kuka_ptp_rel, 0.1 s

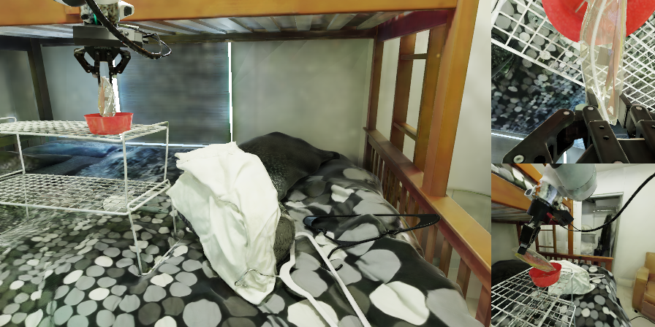R joints 47 3 -5 -104 22 128 -45, 460 488 466, 7 46 -89, -97 23 5, 24. Camera 222 -485 515, 56 77 -29, 81 -59 -1

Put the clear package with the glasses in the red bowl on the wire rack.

PTP_REL {A1 -0.09, A2 0.17, A3 -0.02, A4 -0.31, A5 0.53, A6 0.23, A7 -0.93}
GRIP(0.6)
